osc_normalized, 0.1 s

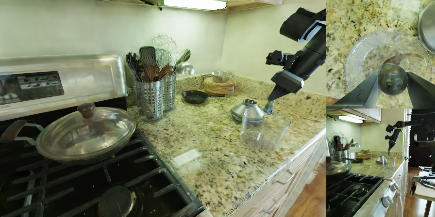R 423 -1 178, 37 11 -92, 27 -96 0, 24. Camera 206 500 352, 79 -42 -44, -48 -88 -1

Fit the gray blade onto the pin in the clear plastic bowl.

[-0.002, 0.001, -0.026, 0.000, 0.000, 0.000, 0.58]
